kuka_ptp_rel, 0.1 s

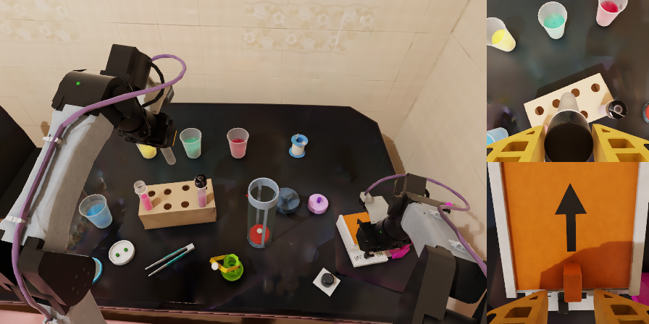R joints -18 93 59 -45 -7 -31, 305 -330 58, 23 5 -97, 23 -97 0, 28. L joints -9 102 121 -79 0 1, 402 183 305, 51 -8 -86, -17 -99 -1, 29. Camera -61 -31 788, 64 4 -77, 7 -100 0

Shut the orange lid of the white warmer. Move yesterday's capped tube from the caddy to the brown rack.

R: PTP_REL {A1 -0.01, A2 -0.38, A3 0.45, A4 -0.70, A5 -0.02, A6 -0.02}
R: GRIP(28.3)
L: PTP_REL {A1 0.73, A2 0.76, A3 -1.07, A4 0.41, A5 0.14, A6 0.66}
L: GRIP(0.0)
